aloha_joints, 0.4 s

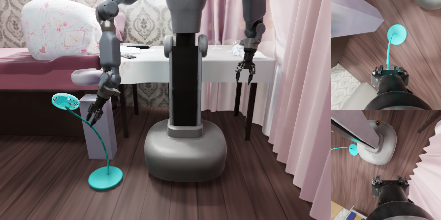R joints -156 76 54 120 -7 -29 -37, -239 -328 -57, -23 16 -96, 28 -94 -22, 71. L joints 120 -56 -1 -55 -16 12 -31, -390 547 -253, -15 52 -84, -62 -71 -33, 42. Camera -1553 -3 353, 91 8 -40, 8 -100 -3
[2.087, -0.978, -0.010, -0.962, -0.277, 0.213, -0.534, 0.41, -2.718, 1.333, 0.938, 2.087, -0.123, -0.510, -0.651, 0.68]

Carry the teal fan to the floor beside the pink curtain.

[2.051, -0.991, -0.001, -0.898, -0.268, 0.194, -0.516, 0.00, -2.718, 1.333, 0.938, 2.087, -0.123, -0.510, -0.651, 0.68]
